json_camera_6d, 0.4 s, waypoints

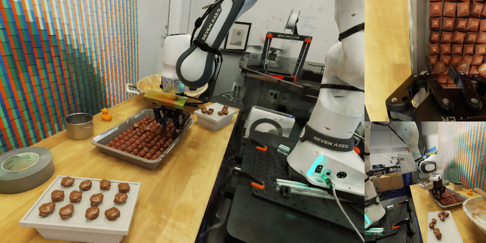R -48 42 763, -11 89 43, -93 -24 27, 36. Camera 417, 11 -89 -44
{"arm": {"position": [-0.048, 0.042, 0.763], "rotation": [-0.351, 0.375, -0.858, -0.931, -0.242, 0.274], "gripper": 0.036}}

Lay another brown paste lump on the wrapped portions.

{"arm": {"position": [-0.035, 0.006, 0.748], "rotation": [-0.249, 0.399, -0.882, -0.963, -0.202, 0.181], "gripper": 0.036}}
